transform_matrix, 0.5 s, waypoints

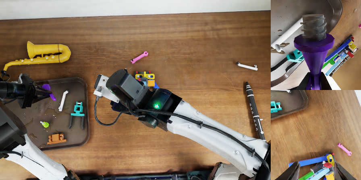R 286 78 230, 56 37 -75, 82 -39 42, 41. L 327 349 110, 15 -71 -69, 70 -42 58, 11. Camera 27 35 890, 36 -1 -93, -4 -100 0
right matrix: 0.135 0.819 0.558 0.286 0.846 -0.388 0.365 0.078 0.516 0.423 -0.745 0.230; gripper: 0.041
left matrix: 0.699 0.699 0.148 0.327 0.566 -0.415 -0.712 0.349 -0.437 0.582 -0.686 0.110; gripper: 0.011

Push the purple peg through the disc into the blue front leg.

right matrix: -0.128 0.820 0.558 0.299 0.897 -0.144 0.417 0.158 0.422 0.554 -0.717 0.225; gripper: 0.040
left matrix: 0.608 0.749 0.263 0.343 0.546 -0.153 -0.824 0.284 -0.577 0.644 -0.502 0.148; gripper: 0.000
